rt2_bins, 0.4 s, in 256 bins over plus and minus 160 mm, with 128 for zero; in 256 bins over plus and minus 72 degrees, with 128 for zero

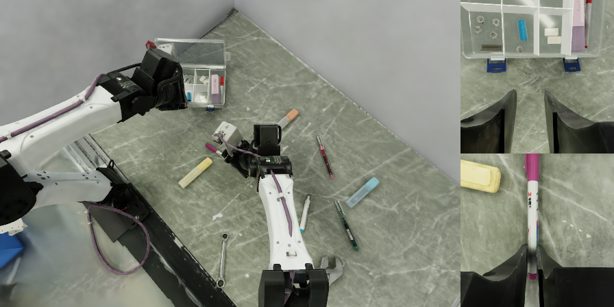R 316 145 19, -15 64 -75, 98 20 -3, 9. L 311 369 113, 53 33 -78, 69 -70 18, 30. Camera 162 4 748, 21 22 -95, 72 -69 0

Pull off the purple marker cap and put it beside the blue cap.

0 127 128 142 128 128 127 255 128 128 128 128 128 128 166
